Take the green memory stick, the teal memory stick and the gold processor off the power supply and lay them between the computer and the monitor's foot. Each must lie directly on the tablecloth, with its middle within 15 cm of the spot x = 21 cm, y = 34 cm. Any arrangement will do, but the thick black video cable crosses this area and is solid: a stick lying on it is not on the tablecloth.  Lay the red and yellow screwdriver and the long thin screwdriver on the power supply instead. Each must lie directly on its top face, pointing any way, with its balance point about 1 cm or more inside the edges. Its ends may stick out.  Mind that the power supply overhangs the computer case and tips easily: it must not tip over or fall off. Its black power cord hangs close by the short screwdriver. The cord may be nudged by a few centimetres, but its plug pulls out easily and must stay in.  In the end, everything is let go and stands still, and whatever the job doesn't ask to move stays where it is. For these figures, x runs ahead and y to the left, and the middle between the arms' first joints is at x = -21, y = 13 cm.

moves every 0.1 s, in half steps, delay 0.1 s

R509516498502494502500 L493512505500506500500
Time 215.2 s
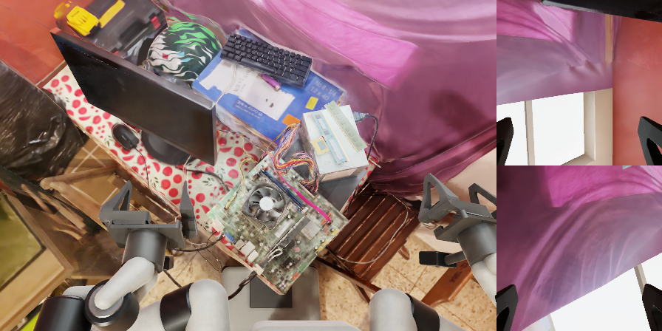C572 R582643289497540592405471510089e625688205 L460639286498535594400498499089e417685214

R516532493503488505500 L488524508500514498500
R529550496501484506500 L482538517501520494500
R531560498500480508500 L479544522504524493500e517556495
R538570512498476510500e477562493 L484554536502526488500e521562508
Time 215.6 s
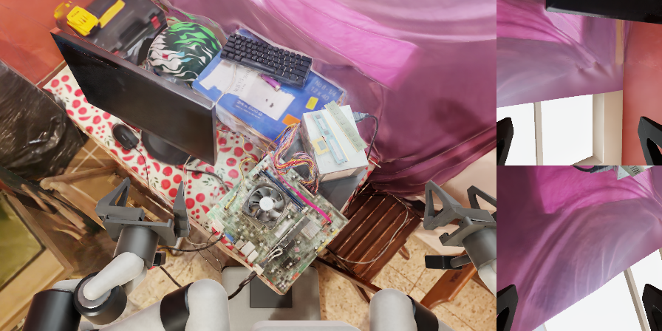C572 R586651289484538591405468497089e622695203 L457645290510533594401500511089e419692215

R542578525496474509500e481556510 L491562545497524483500
R539570549492472507500 L509564565492522478500
R537564567489472504500 L523550574494520472500
R530560582482474496500 L541546586486514468500
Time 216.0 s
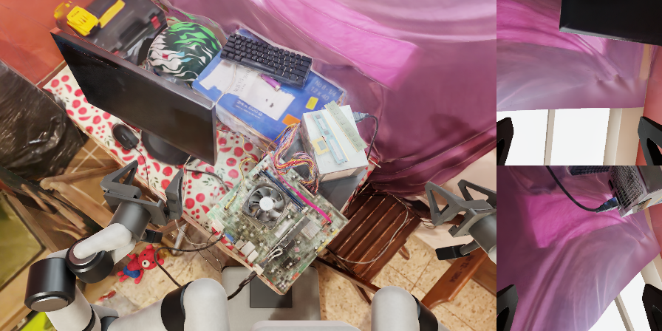C572 R594670299464545582410462482089e621701207 L457659303528535589404516524089e423702221

R516548581479476492500 L554536593480508467500
R508540577476478489500 L572520593476502470500
R504538570472478486500 L582506589471500471500
R501536553469478481500e532392550 L587488573466494478500e458394542
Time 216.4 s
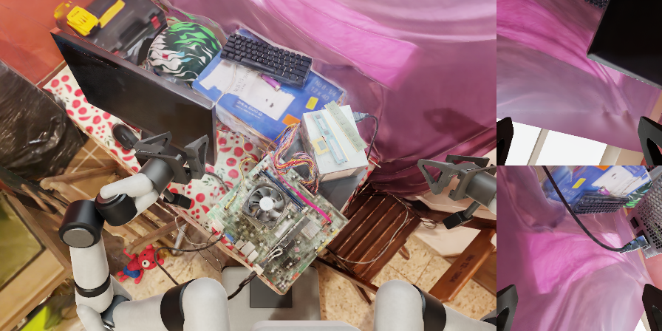C572 R597684315455563563411462474089e626691221 L471665322541542581413544522089e423698231

R500528539469480481500e527376536 L589476562462490484500e463370548
R499532524470484479500 L595458536463490492500
R501534515470486479500 L596446518462490494500
R501522506475488484500 L595430493464488498500
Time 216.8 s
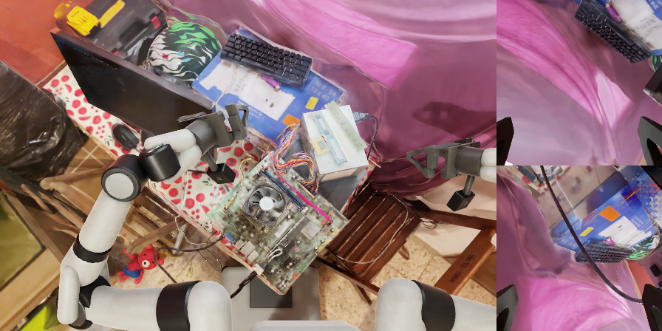C572 R596695319456582538411465471089e630671230 L492662331542561567417556500089e420675241

R504508501481490484500e489408522 L594424479463486500500
R503502496485492485500e486452528 L600422460465488501500
R501502496486492487500 L602430450463488500500
R500512492484494490500 L600442443463486500500e560408543
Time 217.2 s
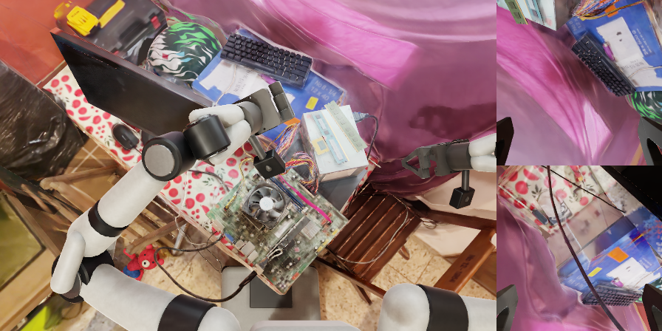C572 R598699318464591522409471471089e628658235 L510650324533580550418551474089e428655253

R499524484480494490500e486470519 L598450441463486500500e563404530
R507520477480496488500 L586456442469486502500
R508506479486498489500 L581462447471486500500
R514502481488502489500 L571482454473488501500e552436507
